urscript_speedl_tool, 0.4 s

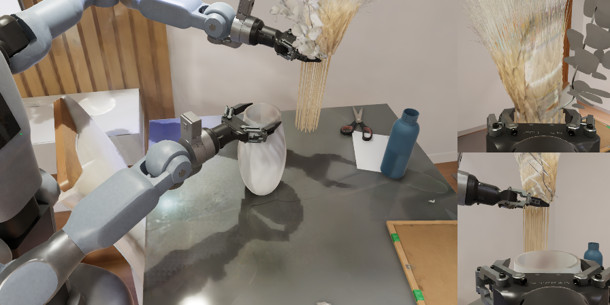R 86 572 843, 78 -1 63, 63 0 -78, 103. L 233 473 961, 90 16 -40, -41 0 -91, 74. Camera 816, -1 64 77, 100 2 0

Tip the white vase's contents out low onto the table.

speedl(in_tool([-0.009, 0.000, 0.003, 0.00, 0.00, 0.01]), a=5) # right
rq_move(0) # right
speedl(in_tool([-0.176, -0.020, 0.037, 0.03, 0.01, 0.00]), a=5) # left
rq_move(75) # left
